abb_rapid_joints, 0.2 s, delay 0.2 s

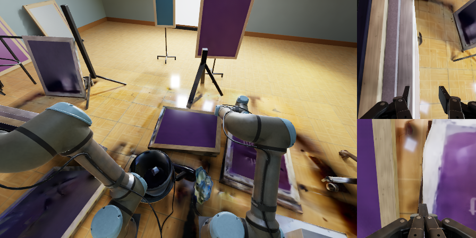R joints -97 -139 -74 -58 91 4, 724 -458 144, 1 0 -100, -20 -98 0, 0. L joints -21 -113 -55 -78 78 -14, 450 858 620, 35 31 -89, 93 -22 29, 50. Camera -109 -35 1099, 70 1 -72, 4 -100 2
T_ROB_R: MoveAbsJ [-97.5,-139.4,-74.0,-57.7,91.0,3.6], vmax, fine, tool0;
T_ROB_R: g_MoveTo 0.3;
T_ROB_L: MoveAbsJ [-21.5,-113.0,-55.3,-78.0,78.4,-14.4], vmax, fine, tool0;
T_ROB_L: g_MoveTo 50.1;

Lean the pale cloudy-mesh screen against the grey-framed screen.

T_ROB_R: g_MoveTo 0.4;
T_ROB_L: MoveAbsJ [-22.5,-114.6,-49.4,-82.2,78.9,-15.4], vmax, fine, tool0;
T_ROB_L: g_MoveTo 50.3;
